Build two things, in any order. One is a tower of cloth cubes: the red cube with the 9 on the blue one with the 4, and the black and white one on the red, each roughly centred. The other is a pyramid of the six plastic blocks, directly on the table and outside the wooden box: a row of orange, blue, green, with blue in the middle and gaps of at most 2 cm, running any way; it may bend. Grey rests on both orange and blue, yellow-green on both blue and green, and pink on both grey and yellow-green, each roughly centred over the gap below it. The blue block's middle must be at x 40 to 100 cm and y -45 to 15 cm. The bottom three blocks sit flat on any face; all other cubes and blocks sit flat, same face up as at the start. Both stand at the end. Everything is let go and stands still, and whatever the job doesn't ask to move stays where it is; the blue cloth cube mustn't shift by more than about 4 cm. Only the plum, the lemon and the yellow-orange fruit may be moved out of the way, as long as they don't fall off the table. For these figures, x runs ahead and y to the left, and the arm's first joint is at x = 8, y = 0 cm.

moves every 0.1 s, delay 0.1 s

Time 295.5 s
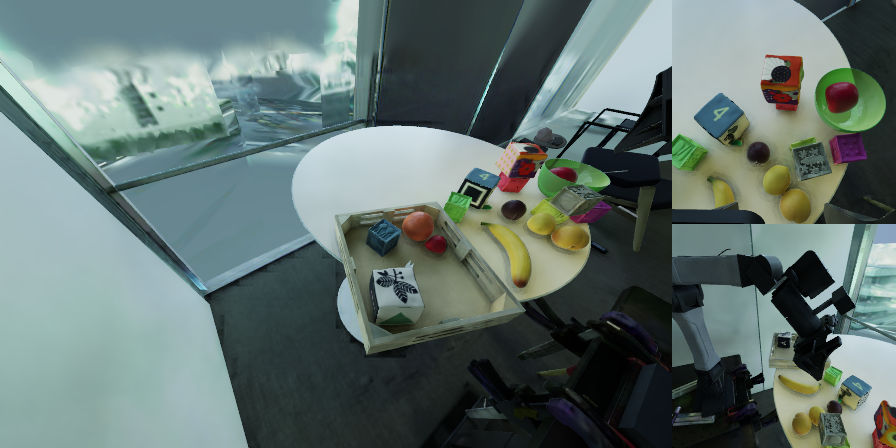C546 R640543339507574567600498491075

R510510499495504501500
R509510499495504501500
R506510499495503501500
R504510498495502501500
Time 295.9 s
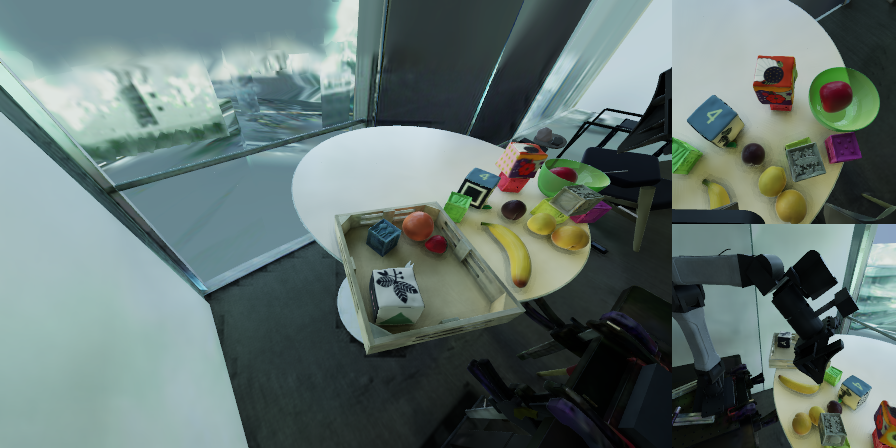C546 R642544340509574567599499488075

R503509497495502501500
R503509497495502501500
R502509497495502501500
R502510497495501501500
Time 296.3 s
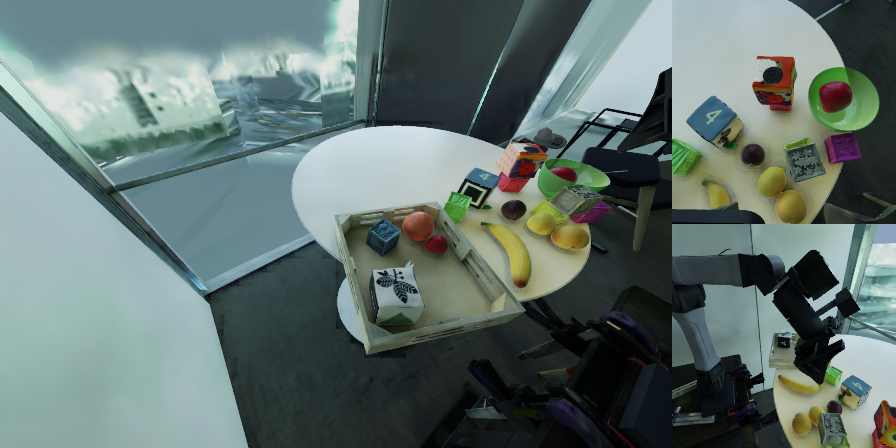C546 R642544340509574566599499488075

R502509497496501501500
R501506497
R500502498
hold
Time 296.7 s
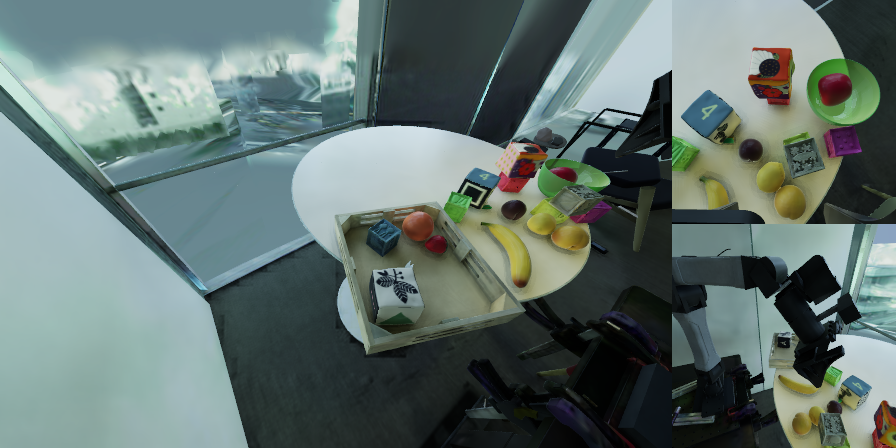C546 R642546339509577563599499487075

hold
R500502509
R500504517501500500500
R499506532503501499500
R499505542505501499500
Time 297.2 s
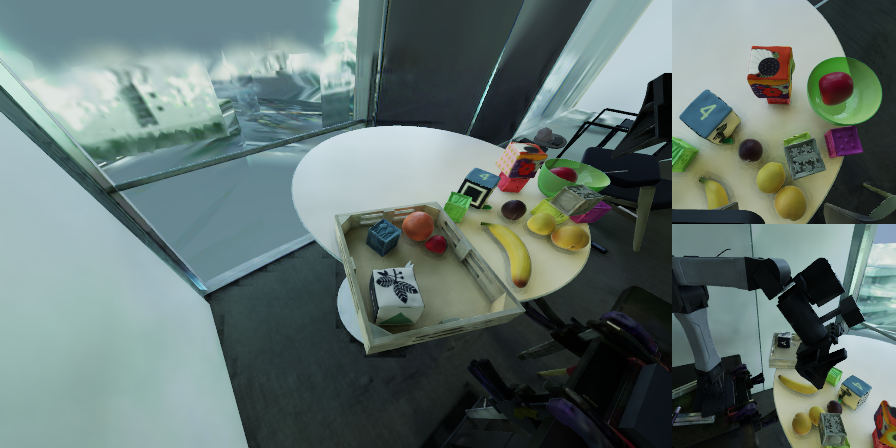C546 R643548342509578562599499487075

R499501543507501499500
R498498547508501499500
R497496549509501499500
R497497554509501498500
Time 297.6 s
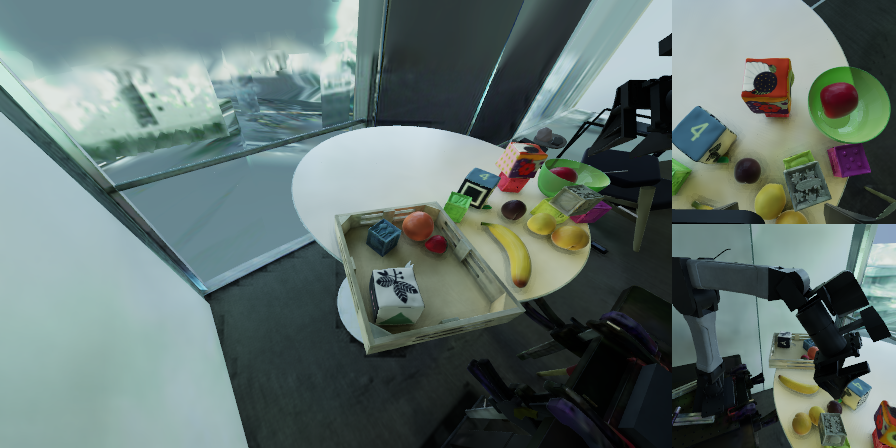C546 R643551354510577563599500485075

R497497543508500498500
R497499542507500498500
R497499543507501499500
R497499550508501499500
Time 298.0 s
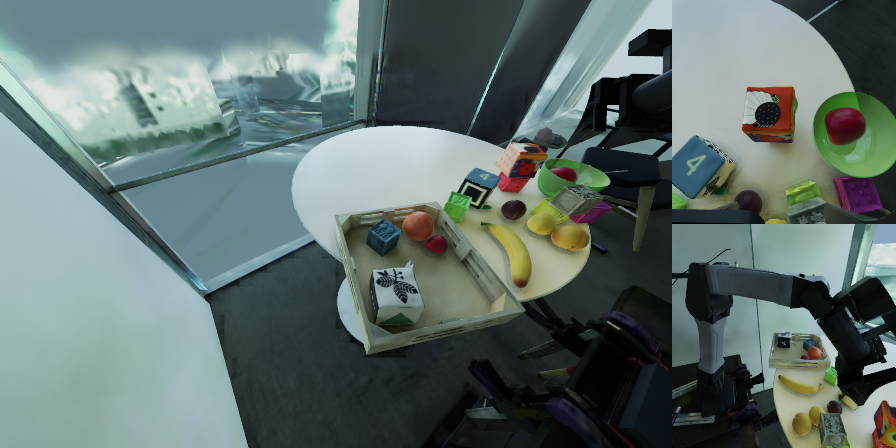C546 R643552366511574566599499484075

R497500541507501499500
R496502539506501498500
R496501541506501498500
R496500546507501498500
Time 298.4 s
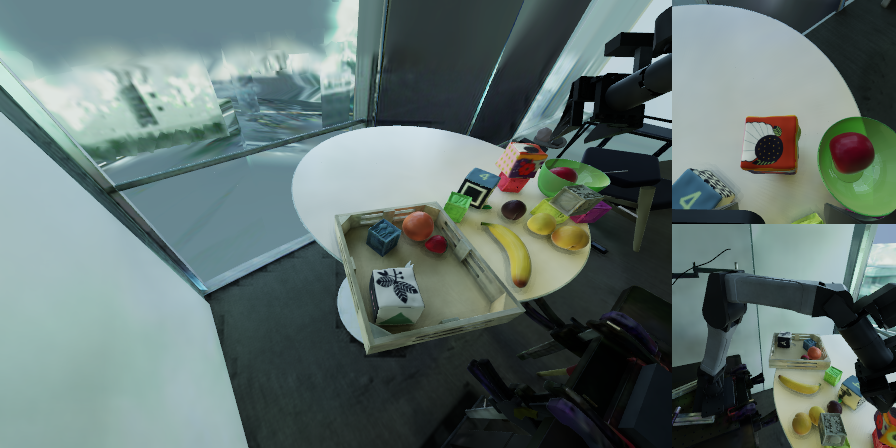C546 R644554378513571569598499483075

R496502538506500499500
R496508528503500499500
R496510522
R496510521
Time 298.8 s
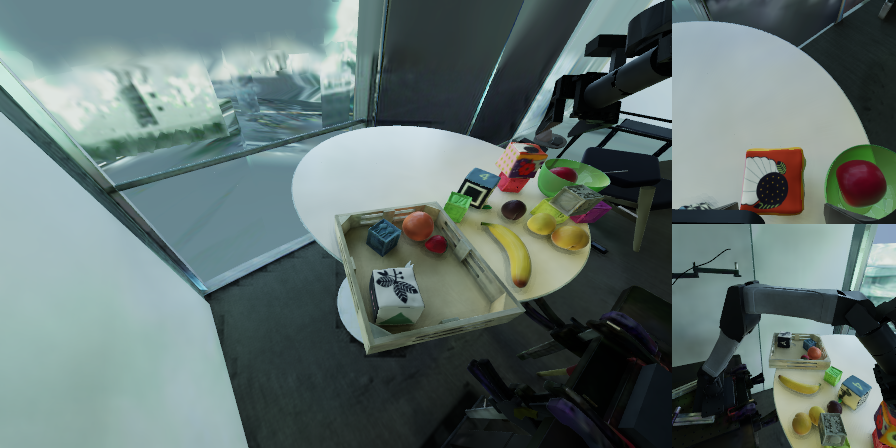C546 R644556388513569571598500482075

R496511517
R495510515
R495506512
R495505511
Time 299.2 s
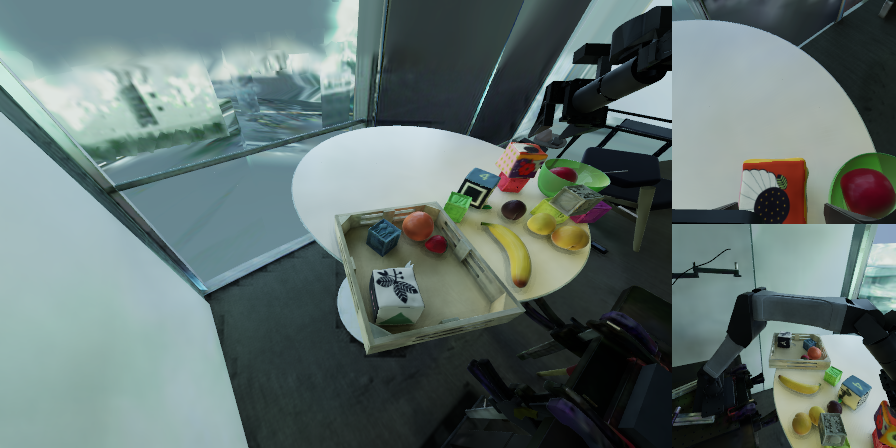C546 R644560391513570571598499482075

R495505509
R495507509
R495510508
R495512507
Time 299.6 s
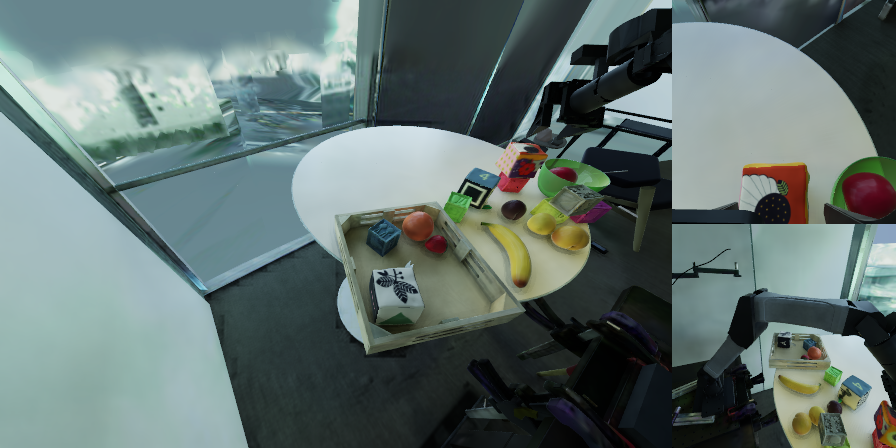C546 R644560392513568572598500482075

R495511505
R495507505
R495506505
R495507504
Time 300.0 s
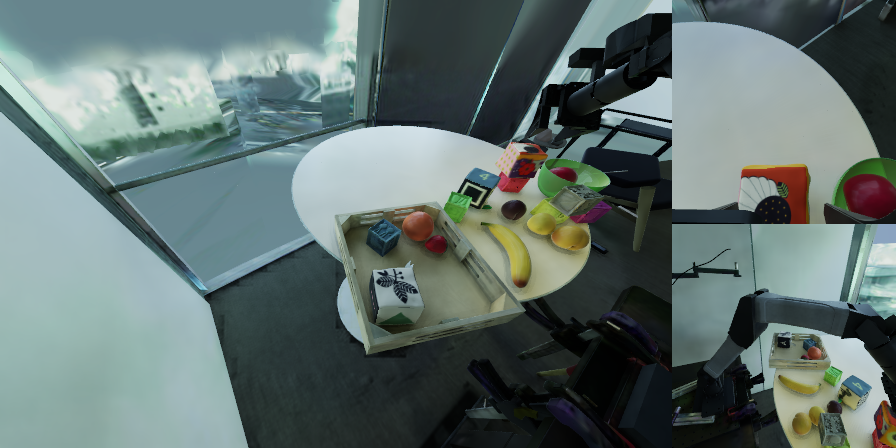C546 R644562393514568572598500482075

R495506503
R497504503
R500503502
R501502501
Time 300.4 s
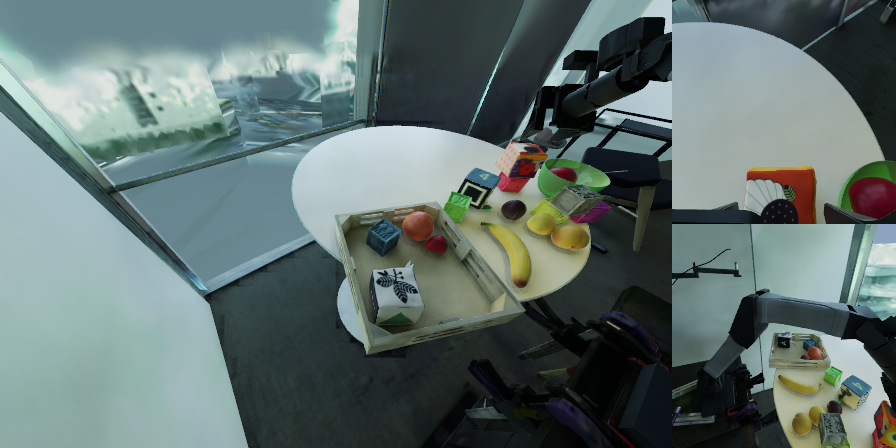C546 R642563394513568572598499483075

R502502500
hold
hold
hold
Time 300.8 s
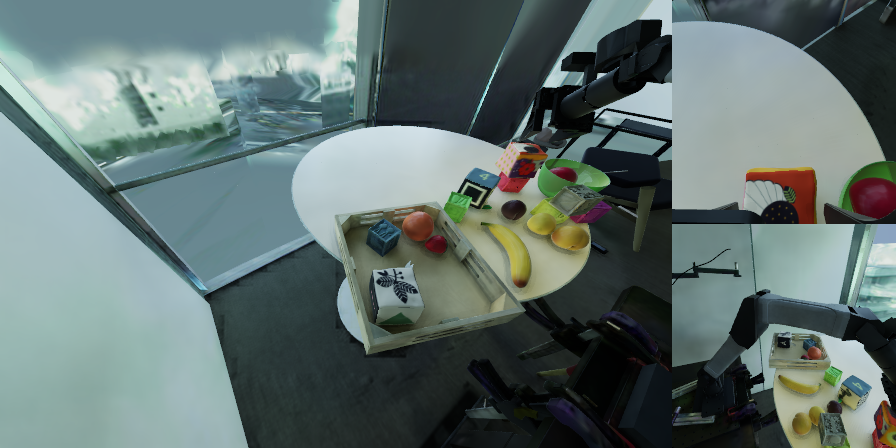C546 R642563394513568572598499483075

R499501499
R497504498
R498505498
R498504498
R498499500
R498497502
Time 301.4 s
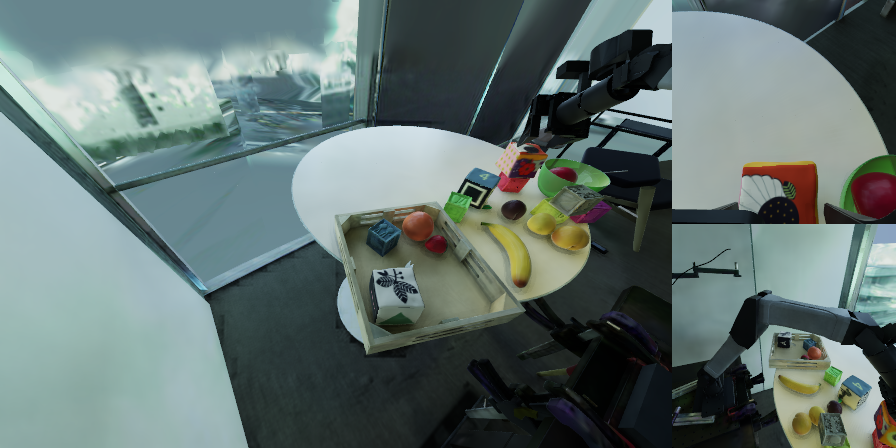C546 R642567393514570571598499482075

R498498501
R498498501
R498499500
R498498500
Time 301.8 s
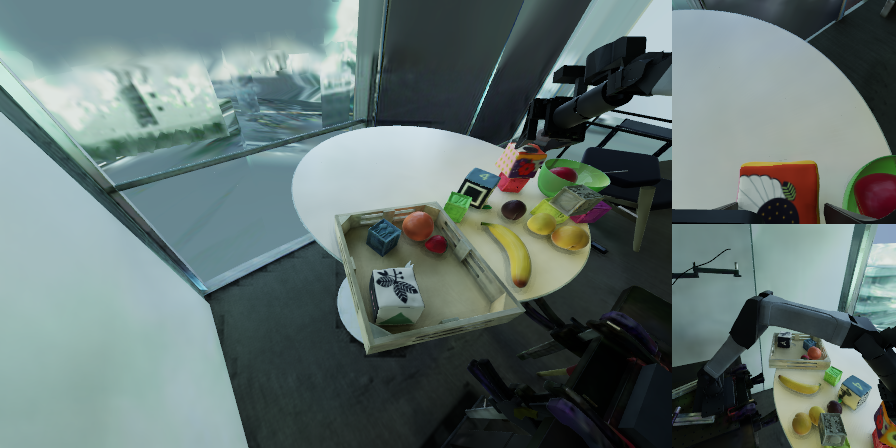C546 R642570394514569571598499482075

R498499500
R499498499
R499496499
R499494498
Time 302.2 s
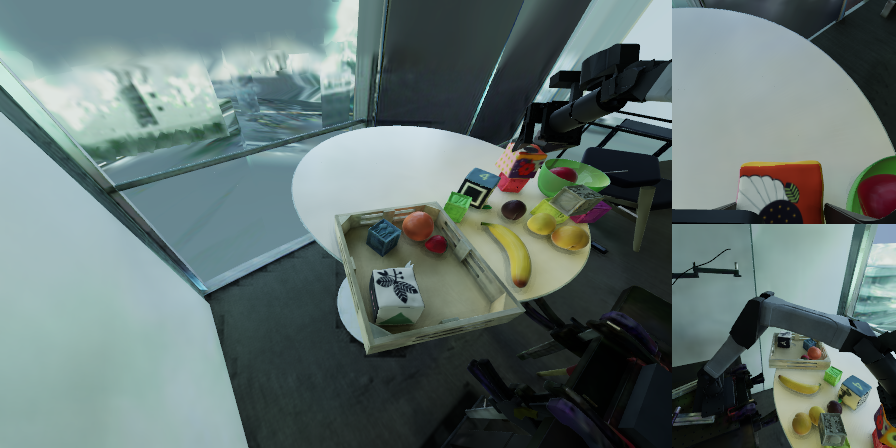C546 R642572394514569571598499482075

R499492498
R499491498
R499490498
R499490498
R499490498
R499490498
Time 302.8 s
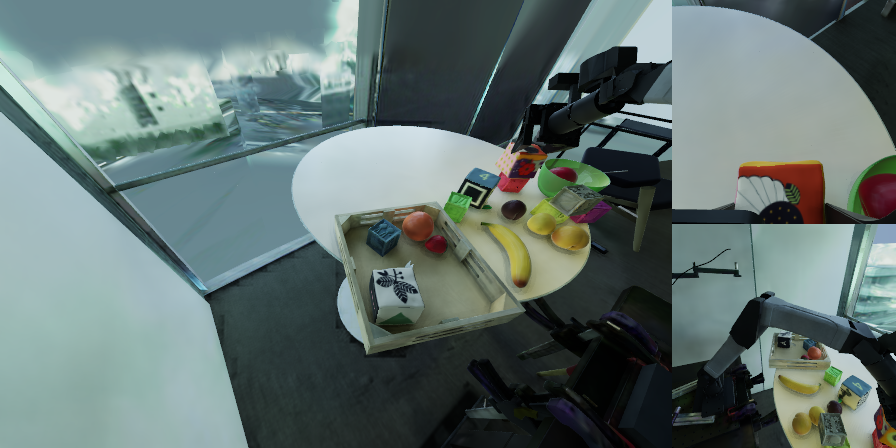C546 R642573394514569571598499482075

R499490499
R499490499
R499491500
R499493500
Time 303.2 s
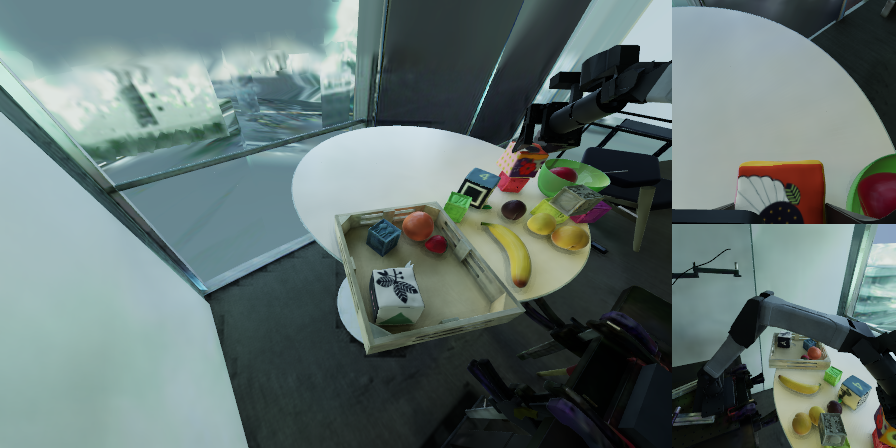C546 R642571393514569572598499482075

R499496500
hold
hold
hold
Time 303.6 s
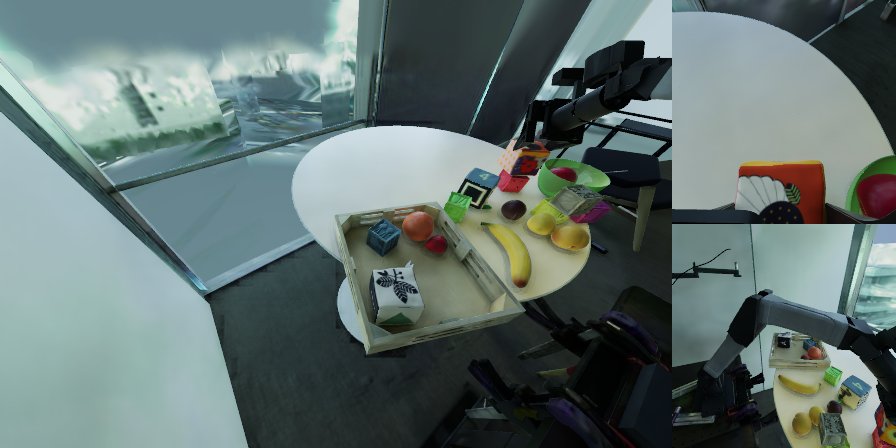C546 R642570393514568572598499482075

hold
R501500500499501500481
R501500500499501500481
R500500500499501500491
R500499502500500501492
R500499502501500501492
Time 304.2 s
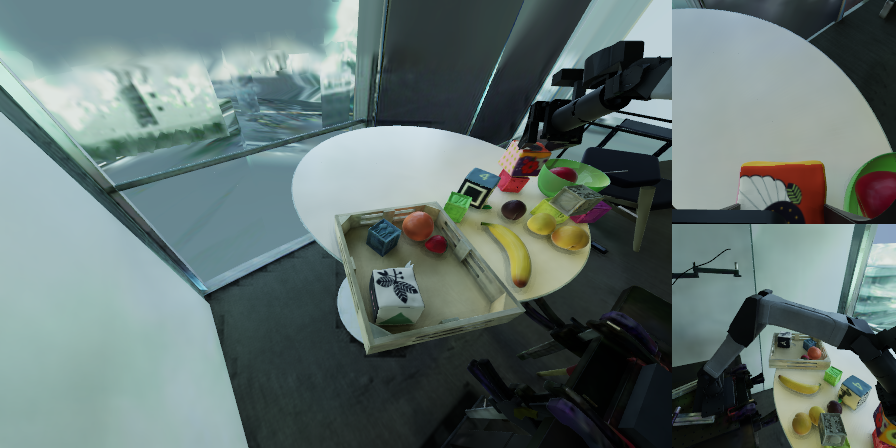C546 R642570393514569571598499482064

R500501502500500501492
R499495501501500500490
R500486501
R496472499503497500490
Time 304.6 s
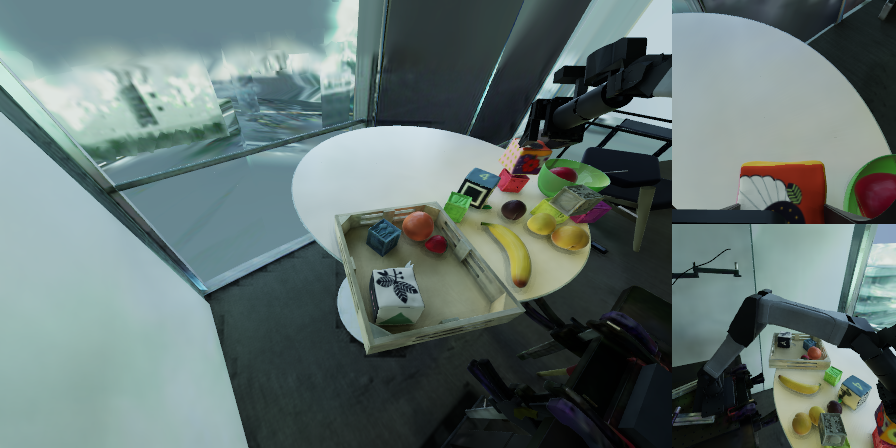C546 R642568393514568572598499482064

R492459496504494500490
R483459490503487500490
R474458485503480499490
R467465482502474499490
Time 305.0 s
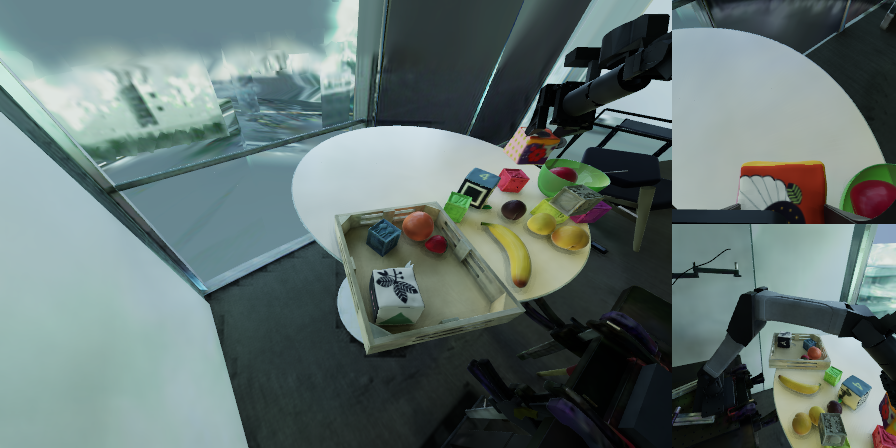C546 R640558392510565575599499488064

R464473481501471499490
R463486481499470499490
R464496481497470499490
R464503480497470499490
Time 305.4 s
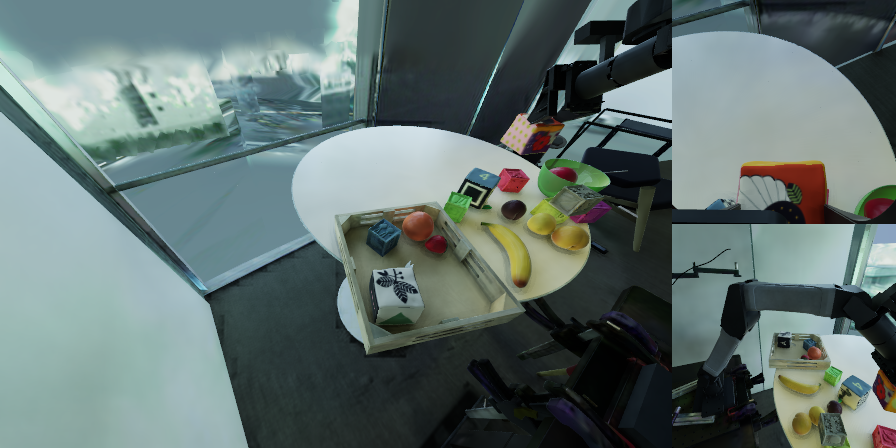C546 R630550389491564576599499513064

R464504479497470499490
R464502479497469499490
R464502478497469499490
R464504478498470499490
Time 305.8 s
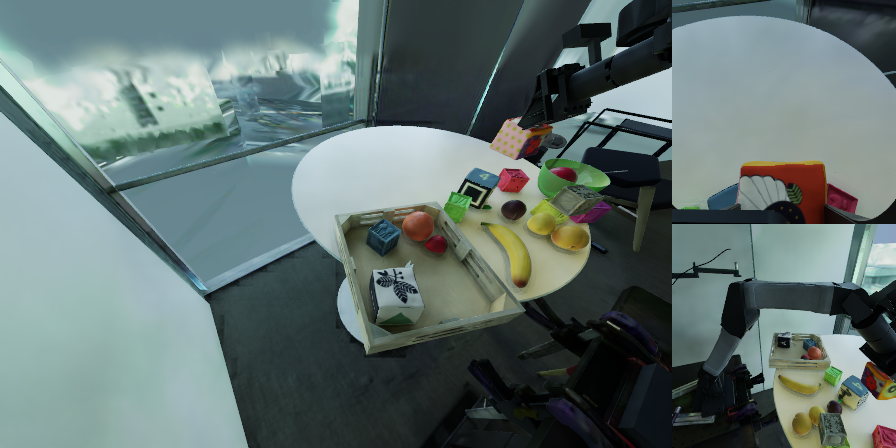C546 R620552384472567569592499539064

R466506480499471499490
R475508484498478499490
R481512487498482499490
R487515491499486500490
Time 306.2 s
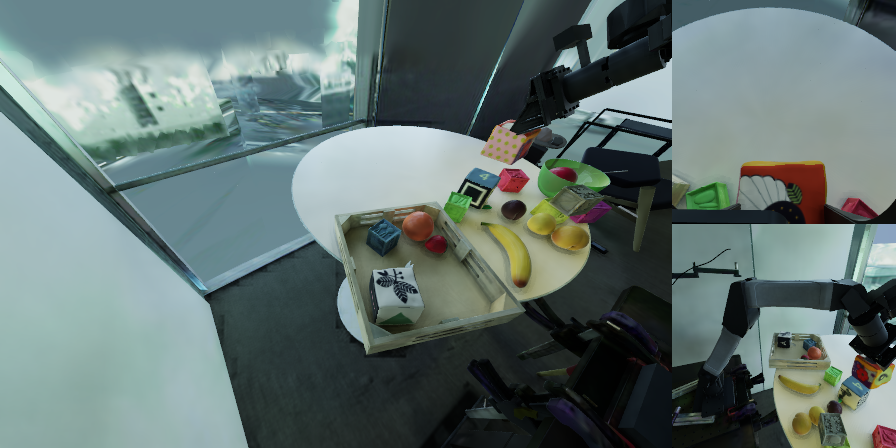C546 R612552380458568560582499558064

R489518494499488500490
R490520494499490500490
R490518495499491500490
R492516497500493500490
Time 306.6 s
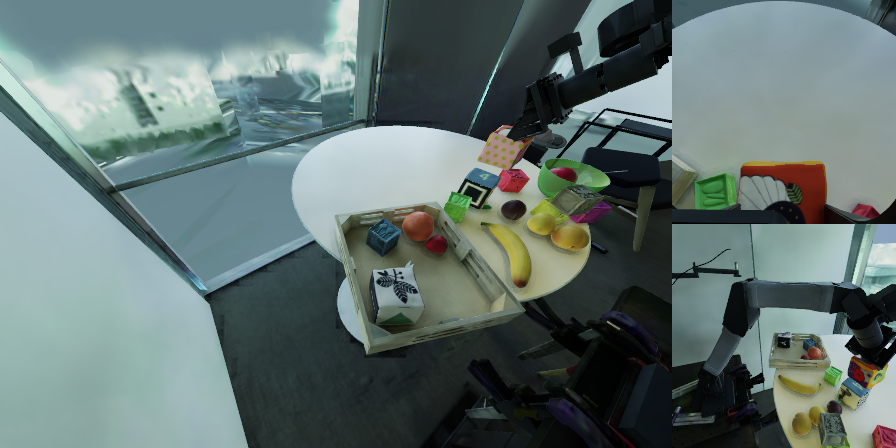C546 R610556378454569556577499564064

R493513500501494501490
R495514500501496501490
R496513501501496501490
R496509501502497501490
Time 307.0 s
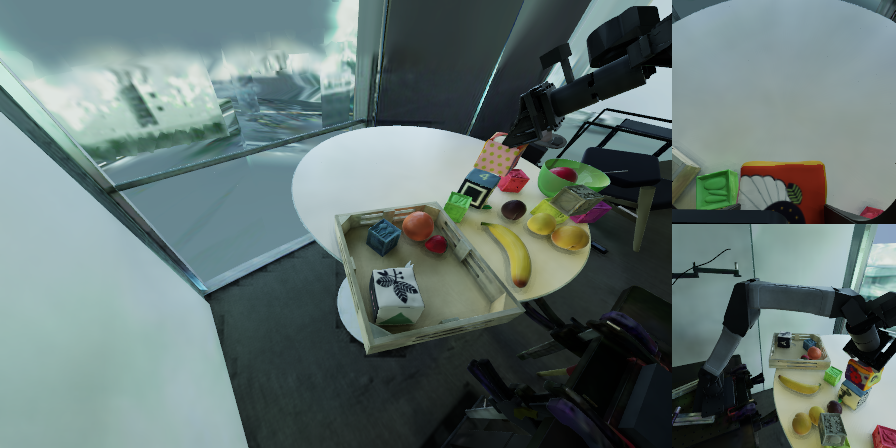C546 R609560378453570554575500566064

R496504501502497501490
R496502501502497501490
R496500500502497501490
R496500500502497501490
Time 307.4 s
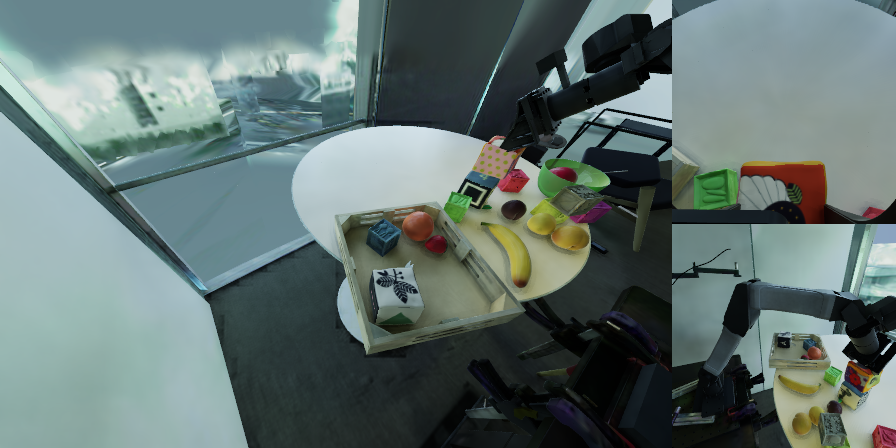C546 R609561378453570554575500566064

R496500500502497501490
R497500500502497501490
R498499500
R499498500
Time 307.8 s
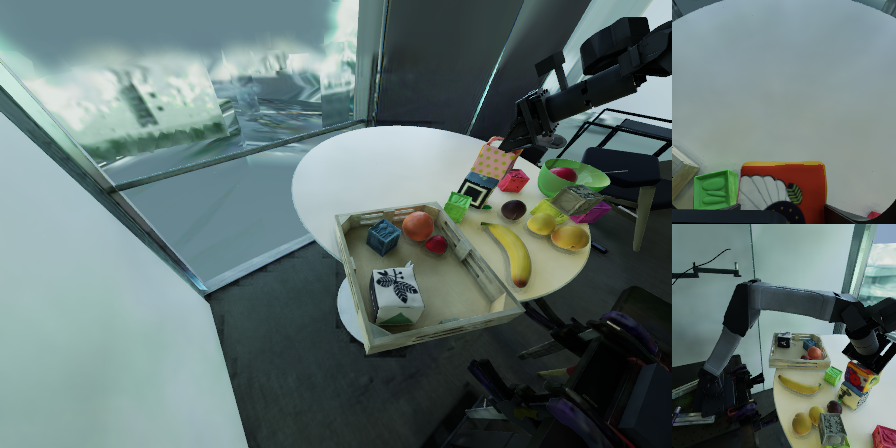C546 R609562378451569553574500568064

R500497500
R501498500
R501499500
hold
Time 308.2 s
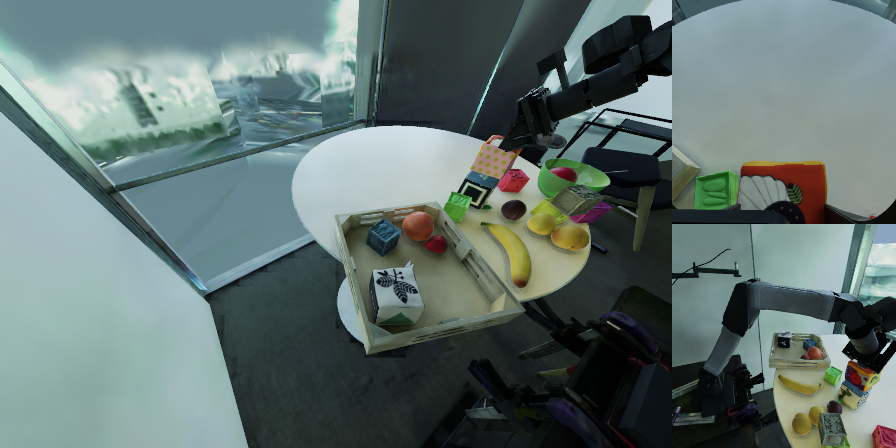C546 R608560378450568554573499568064

hold
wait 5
R501501499499501500514
R500501499499501500511
R500501499499500500509
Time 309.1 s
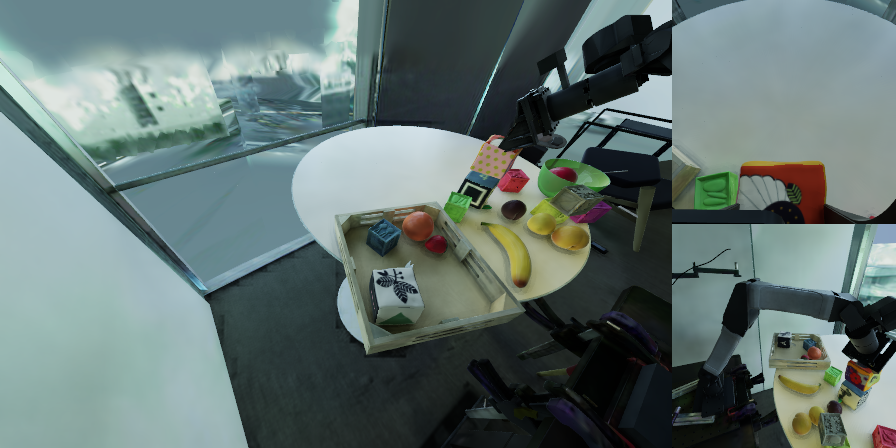C546 R608560378450568554573499568076

hold
hold
hold
hold
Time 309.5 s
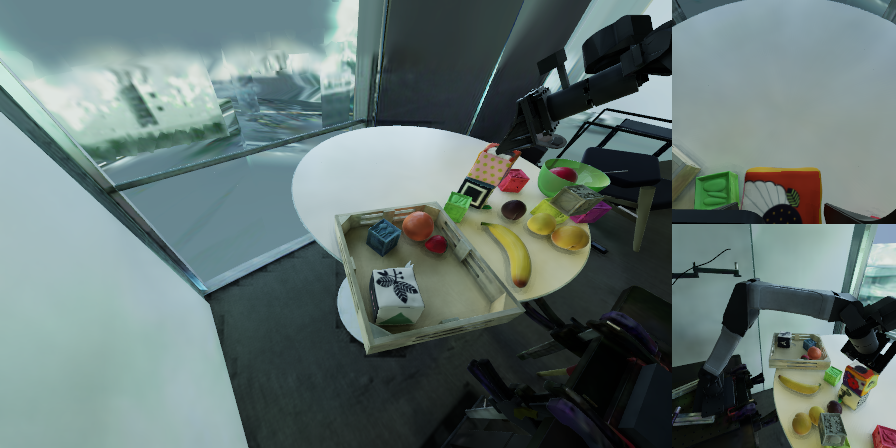C546 R608560378450568554573499568074

hold
hold
hold
hold
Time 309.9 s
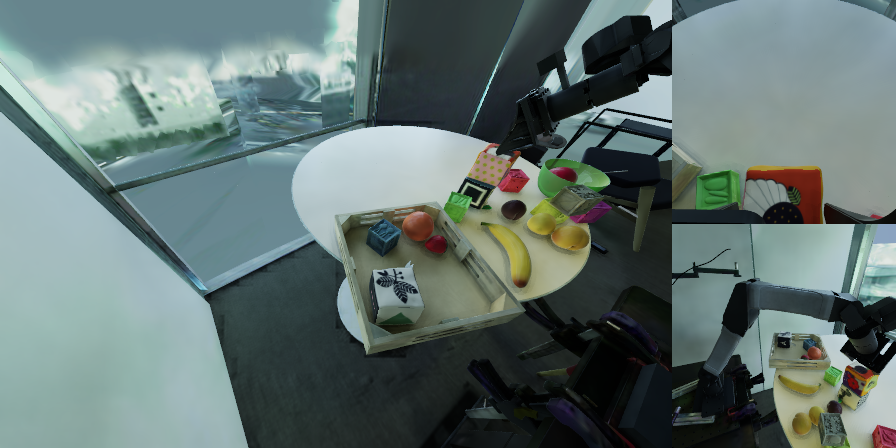C546 R608561378450569553573500568074

hold
hold
hold
R500502501
